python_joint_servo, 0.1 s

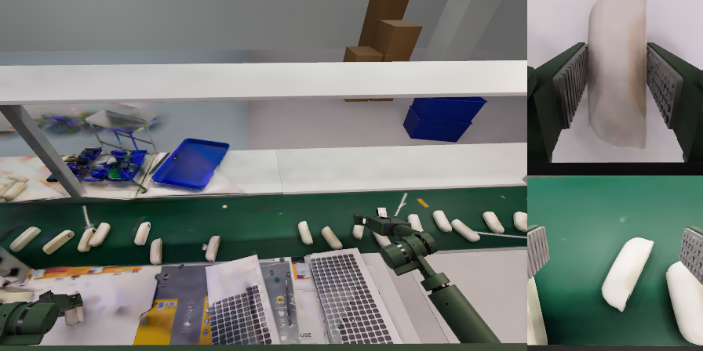R joints 112 -89 72 76 -10 -51 -156, 676 -420 136, 75 -1 -66, -2 -100 0, 85. L joints -64 -85 84 -121 7 74 -34, 372 621 50, 35 25 -91, 58 -82 0, 38. Torso joints 304. Base. Camera 110 -1 874, 74 -1 -67, -1 -100 1
right.servo_j([1.956, -1.546, 1.262, 1.323, -0.167, -0.882, -2.730])
right.gripper.move(0.085)
left.servo_j([-1.119, -1.492, 1.461, -2.115, 0.118, 1.300, -0.586])
left.gripper.move(0.038)
torso.move(0.304)
base.move(0.000, 0.000, 0.000)

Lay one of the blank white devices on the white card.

left.servo_j([-1.118, -1.493, 1.461, -2.099, 0.120, 1.281, -0.586])
left.gripper.move(0.024)
